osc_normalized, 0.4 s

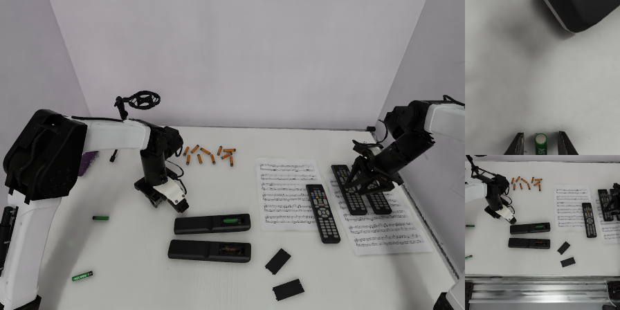R 330 -309 135, 0 50 -87, 0 87 50, 44. L 377 218 14, 2 6 -100, -80 60 2, 32. Camera -176 7 670, 76 0 -65, 1 -100 2

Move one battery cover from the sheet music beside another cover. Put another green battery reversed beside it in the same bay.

[0.000, 0.000, 0.000, 0.000, 0.000, 0.000, 0.06, 0.013, -0.002, 0.012, -0.004, -0.018, 0.011, 1.00]
